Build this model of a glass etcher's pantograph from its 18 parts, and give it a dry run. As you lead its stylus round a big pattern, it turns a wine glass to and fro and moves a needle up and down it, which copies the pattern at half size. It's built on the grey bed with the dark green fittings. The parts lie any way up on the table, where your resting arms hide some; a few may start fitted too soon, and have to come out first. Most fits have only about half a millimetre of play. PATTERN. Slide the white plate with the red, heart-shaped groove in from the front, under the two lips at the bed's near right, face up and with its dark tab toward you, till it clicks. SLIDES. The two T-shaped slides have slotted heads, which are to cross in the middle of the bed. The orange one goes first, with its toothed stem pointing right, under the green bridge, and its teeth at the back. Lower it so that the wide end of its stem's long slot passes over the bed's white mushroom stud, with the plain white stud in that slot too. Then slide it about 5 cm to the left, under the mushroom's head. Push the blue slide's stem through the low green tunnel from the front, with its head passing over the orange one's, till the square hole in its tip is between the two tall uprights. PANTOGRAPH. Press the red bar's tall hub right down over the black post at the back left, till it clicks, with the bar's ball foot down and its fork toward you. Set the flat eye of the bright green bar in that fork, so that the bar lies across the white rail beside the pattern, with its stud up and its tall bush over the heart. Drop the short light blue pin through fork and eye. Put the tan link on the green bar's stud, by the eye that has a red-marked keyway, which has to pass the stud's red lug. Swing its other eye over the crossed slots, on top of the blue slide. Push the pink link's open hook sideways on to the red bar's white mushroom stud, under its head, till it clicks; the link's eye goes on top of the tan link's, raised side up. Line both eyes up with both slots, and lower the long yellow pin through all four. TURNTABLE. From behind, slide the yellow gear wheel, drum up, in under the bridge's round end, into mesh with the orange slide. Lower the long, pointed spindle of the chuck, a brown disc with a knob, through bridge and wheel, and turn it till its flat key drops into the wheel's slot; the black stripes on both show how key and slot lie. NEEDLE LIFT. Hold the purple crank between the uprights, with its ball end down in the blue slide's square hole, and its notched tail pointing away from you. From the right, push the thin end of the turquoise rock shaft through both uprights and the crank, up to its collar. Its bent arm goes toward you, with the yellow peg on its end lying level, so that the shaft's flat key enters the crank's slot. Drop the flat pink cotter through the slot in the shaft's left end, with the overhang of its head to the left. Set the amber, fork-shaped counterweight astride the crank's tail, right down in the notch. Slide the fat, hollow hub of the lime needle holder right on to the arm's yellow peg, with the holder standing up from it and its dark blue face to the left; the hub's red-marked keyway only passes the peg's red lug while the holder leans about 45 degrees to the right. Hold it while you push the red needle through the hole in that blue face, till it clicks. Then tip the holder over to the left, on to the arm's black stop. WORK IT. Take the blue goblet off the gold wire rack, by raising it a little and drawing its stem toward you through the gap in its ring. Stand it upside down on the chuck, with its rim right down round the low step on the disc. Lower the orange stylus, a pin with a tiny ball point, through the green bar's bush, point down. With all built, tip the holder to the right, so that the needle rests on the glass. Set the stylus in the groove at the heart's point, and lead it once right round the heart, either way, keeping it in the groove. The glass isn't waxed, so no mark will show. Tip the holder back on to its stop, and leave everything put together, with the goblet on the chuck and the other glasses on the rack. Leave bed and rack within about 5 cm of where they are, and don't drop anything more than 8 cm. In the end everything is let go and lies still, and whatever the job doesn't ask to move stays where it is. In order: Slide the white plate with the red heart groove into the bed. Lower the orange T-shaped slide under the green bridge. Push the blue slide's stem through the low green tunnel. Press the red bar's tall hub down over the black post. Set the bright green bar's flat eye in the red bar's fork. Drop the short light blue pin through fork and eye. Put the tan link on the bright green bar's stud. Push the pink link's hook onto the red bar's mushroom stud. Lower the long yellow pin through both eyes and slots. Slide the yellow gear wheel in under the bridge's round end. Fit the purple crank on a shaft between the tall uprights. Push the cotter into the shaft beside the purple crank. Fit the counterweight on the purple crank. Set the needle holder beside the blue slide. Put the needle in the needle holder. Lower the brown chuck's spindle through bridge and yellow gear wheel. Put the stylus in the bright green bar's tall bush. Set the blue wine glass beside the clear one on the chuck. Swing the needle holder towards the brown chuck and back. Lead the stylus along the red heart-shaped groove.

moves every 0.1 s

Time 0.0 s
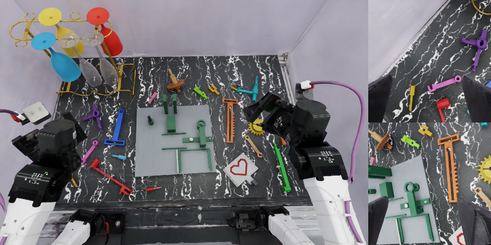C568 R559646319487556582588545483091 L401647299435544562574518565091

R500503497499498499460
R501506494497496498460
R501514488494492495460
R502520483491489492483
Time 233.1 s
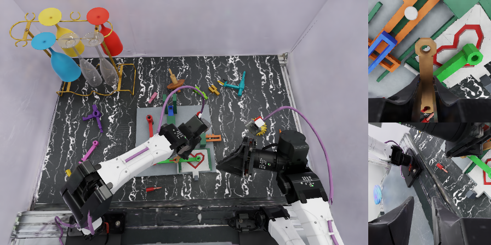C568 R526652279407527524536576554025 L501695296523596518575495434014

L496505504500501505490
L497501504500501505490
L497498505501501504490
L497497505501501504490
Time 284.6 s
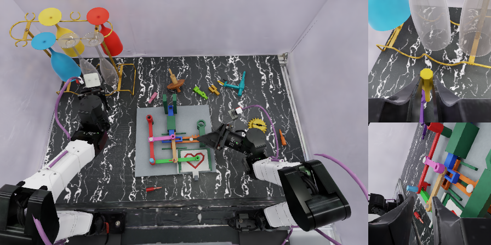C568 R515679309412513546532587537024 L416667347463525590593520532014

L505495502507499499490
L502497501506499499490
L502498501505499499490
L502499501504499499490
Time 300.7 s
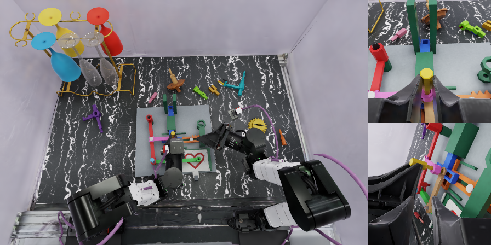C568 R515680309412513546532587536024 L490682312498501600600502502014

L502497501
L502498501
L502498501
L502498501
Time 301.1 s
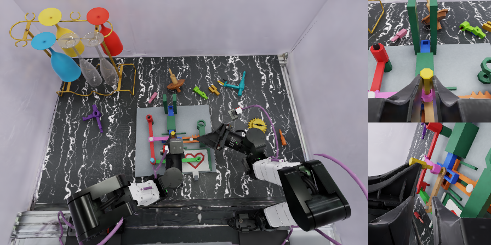C568 R515680309412513546532587536024 L490682312498501600600502502014

L502498501
L502498501
L502499501
L502499501
L502499501
L501500500
hold
L499502500
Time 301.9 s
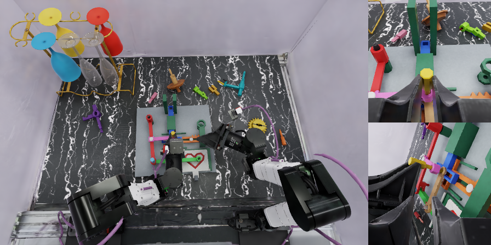C568 R515680309412513546532587536024 L490682312498501600600502502014

L499503500
L498503499
L497504499500499500490
L497505499
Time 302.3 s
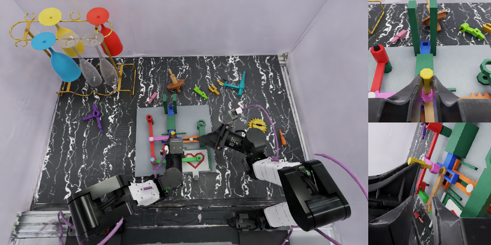C568 R515680309412513546532587536024 L490682312498500600600501502014

L496506499
L496508499
L497509499
L497511499
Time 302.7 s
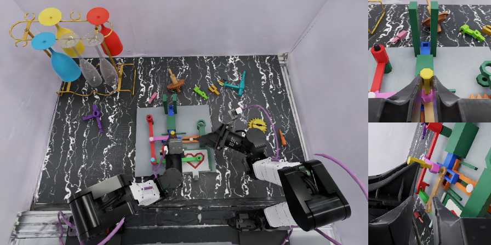C568 R515680309412513546532587536024 L490681312497500600600500503014

L497512499
L497513498
L496514498
L496514498
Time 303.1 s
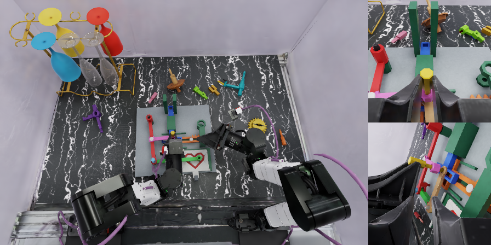C568 R515680309412513546532587536024 L490682312497499600600499503014

L497515498
L497516498
L497518498
L497518498
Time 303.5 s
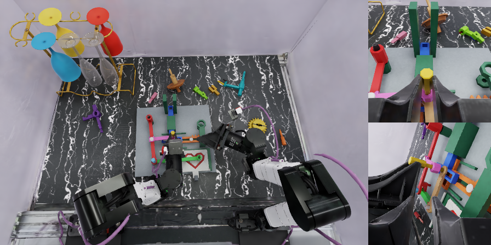C568 R515680309412513546532587536024 L490682312497498600600499503014

L497520498498500502490
L496520498497500503490
L496521498497500503490
L496521498497500503490
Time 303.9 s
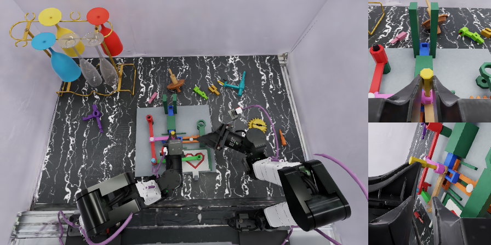C568 R515680309412513546532587536024 L490682312497497600600498503014

L496521498497500503490
L497521498496500503490
L497521497496500504490
L497521497496501504490
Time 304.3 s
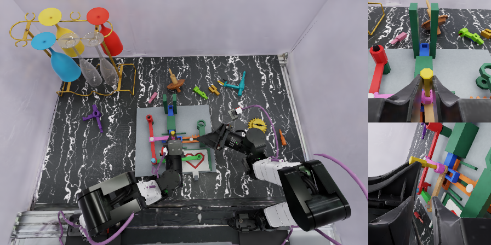C568 R515680309412513546532587536024 L490682312497496600600498503014

L497521497496501504490
L496520498496500503490
L496519498496500504490
L497519498496500504490
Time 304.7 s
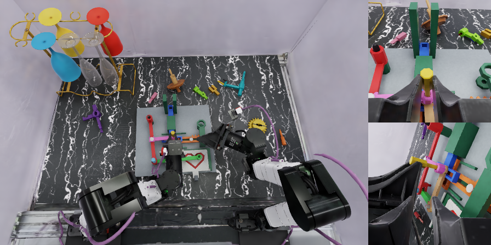C568 R515680309412513546532587536024 L490682312497496600600497503014

L497518498496501504490
L497518498496501504490
L497518498496501504490
L497518498496501504490
L497518497496501504490
L497518498496501504490
L497518498496501504490
L497518498496501504490
L497518498496501504490
L497517498496501504508
L497516498496501504500
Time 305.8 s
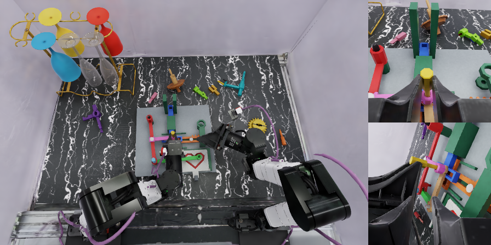C568 R515680309412513546532587536024 L490682312496496600600496503014

L497515498496501504500
L497514497496501505500
L497513497496501506500
L496512497496501506500
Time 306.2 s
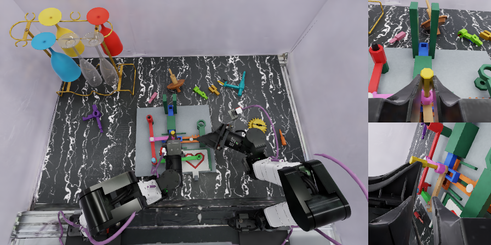C568 R515680309412513546532587536024 L490682312496496600600495503015

L496511497496501507500
L496510497496501507500
L496509498495501507500
L496508497495501507500
L496507497496501507500
L496506497496501507500
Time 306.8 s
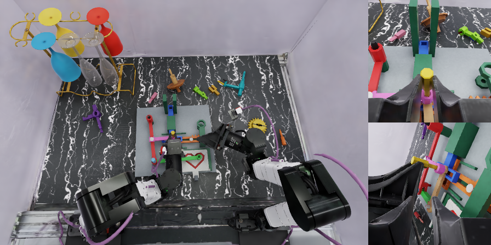C568 R515680309412513546532587536024 L490683312497498600600496503015

L496505497497501506500
L496504498497501506500
L496502498498501505500
L496500498499500504500
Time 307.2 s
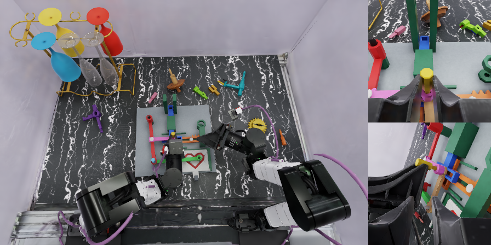C568 R515680309412513546532587536024 L491686312498501600600500502015

L496496498
L496493499
L497492499
L497493500
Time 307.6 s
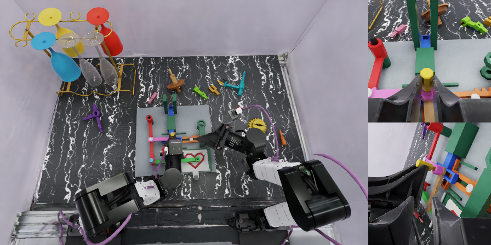C568 R515680309412513546532587536024 L490686312499502600600502501015

L499494500
L499495500
L499496500
L499496500
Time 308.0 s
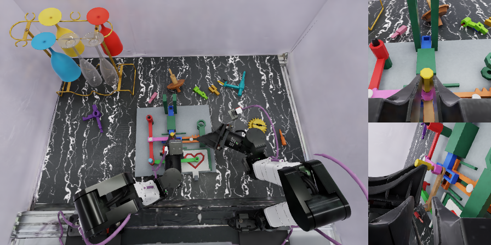C568 R515680309412513546532587536024 L490685312498501600600503502015

L500496500
L500496501
L500497501
L501497501
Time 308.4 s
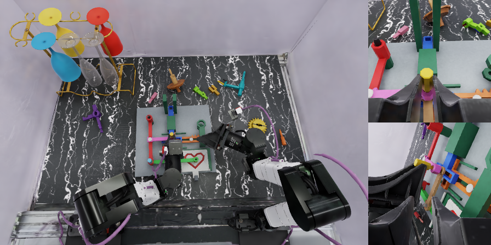C568 R515680309412513546532587536024 L489685312497501600600502503015

L502497500
L502498500
L502498501
L502499501
L502499500
L503499500
L502499500
L502499501
L502499501
L502499500
L502499500
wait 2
L502499500501501500500
L503498499
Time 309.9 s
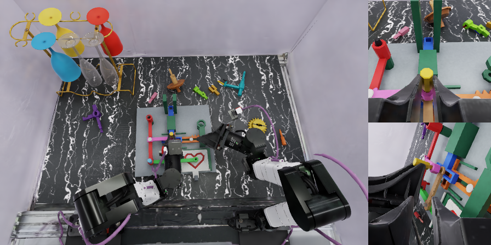C568 R515680309412513546532587536024 L489685312497500600600501503015

L503498498
L503500498
L503501498501501501500
L503502498
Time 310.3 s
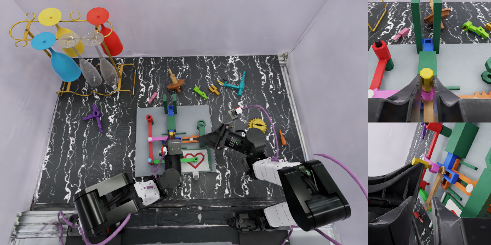C568 R515680309412513546532587536024 L489684312497500600600501503015

L502504499
L502507498
L502509498
L502510498
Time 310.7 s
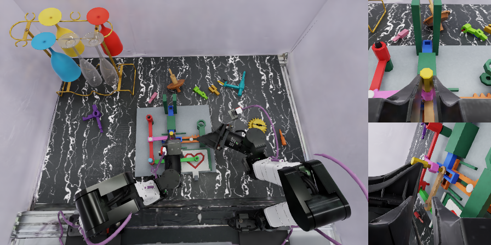C568 R515680309412513546532587536024 L489683312497499600600499503015

L502511498
L502512498500501503500
L502513498499501503500
L502514498499501503500
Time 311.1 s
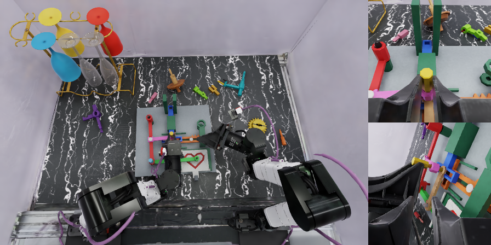C568 R515680309412513546532587536024 L489684312497498600600499503015

L502514498499501503500
L502514498499501503500
L502514498498501503500
L502513498498501504500
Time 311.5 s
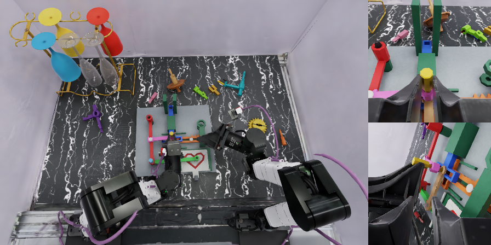C568 R515680309412513546532587536024 L489684312497497600600499503015

L502513498498501504500
L502513498498501504500
L502512498498501503500
L501509499498501503500
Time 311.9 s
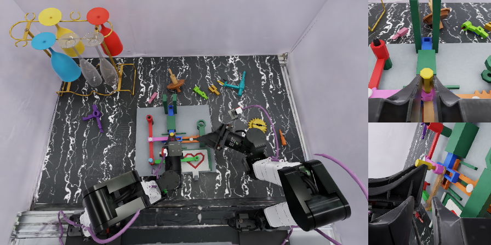C568 R515680309412513546532587536024 L489686312497498600600501503015

L501506499
L500504499
L500504499
L500504499
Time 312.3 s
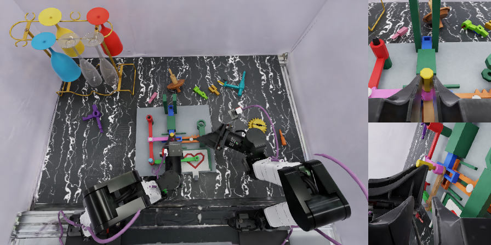C568 R515680309412513546532587536024 L489686311497498600600501503015

L500504499
L500503500
hold
hold
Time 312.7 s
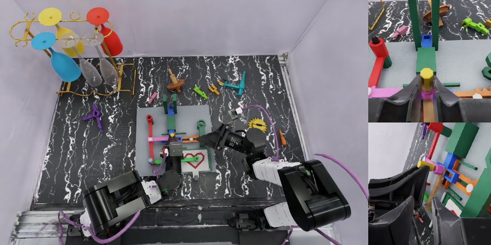C568 R515680309412513546532587536024 L490687311498499600600502502015

hold
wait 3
L500501500
hold
L500502500
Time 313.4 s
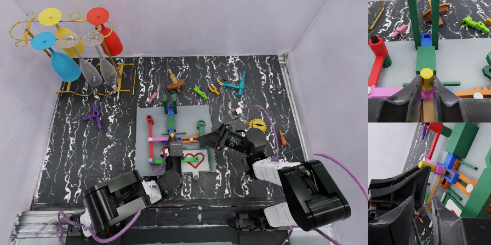C568 R515680309412513546532587536024 L490688311498499600600503502015

hold
L500501500
hold
hold
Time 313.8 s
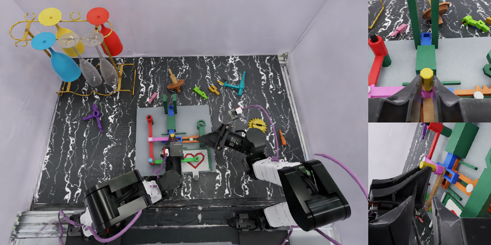C568 R515680309412513546532587536024 L490688311498499600600503502015

hold
hold
L500499500500499500530
L500499500500499500530
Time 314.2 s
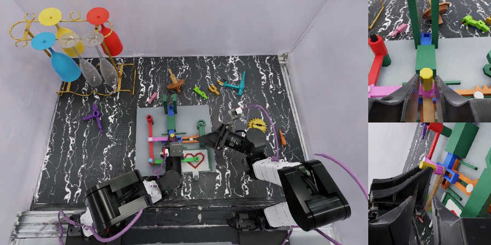C568 R515680309412513546532587536024 L490689311498499600600503502032

L500495498501500499523
L500490496
L501484492502502497500
L500478489502503495500
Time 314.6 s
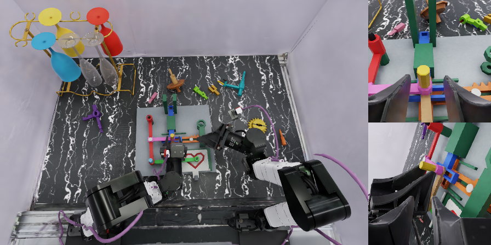C568 R515680309412513546532587536024 L491688310500499600600503500044

L498475489503502495500
L496473490503502494500
L495480494502501496500
L494487496
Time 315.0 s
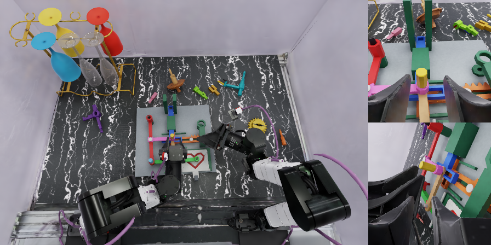C568 R515680309412513546532587536024 L491684308502498600600499498044

L494490497
L495492498
L495492498
L495492498
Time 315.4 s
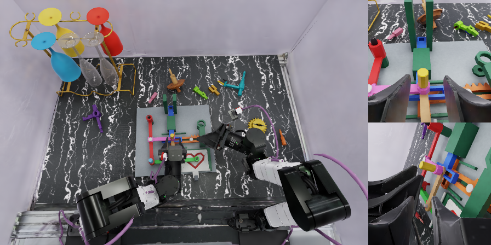C568 R515680309412513546532587536024 L491683307502498600600499498044

L496492498
L497494499
L499497500
hold
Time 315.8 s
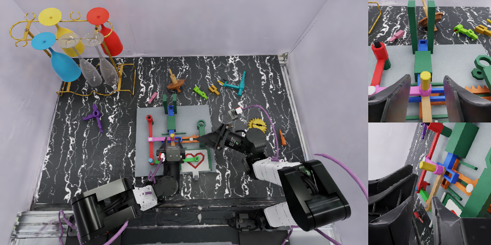C568 R515680309412513546532587536024 L490681307502497600600497498044

hold
hold
R502497501499501497540
R503495501499502495540
